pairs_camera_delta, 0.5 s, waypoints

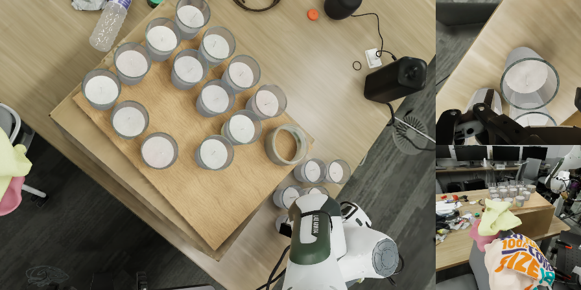R 213 213 1084, -26 1 96, -96 -5 -26, 80. Camera 1114, 26 -12 -96

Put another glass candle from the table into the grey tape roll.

position x=-8 y=+7 z=+37 rotation rx=-0.6 ry=+0.4 rz=-0.2
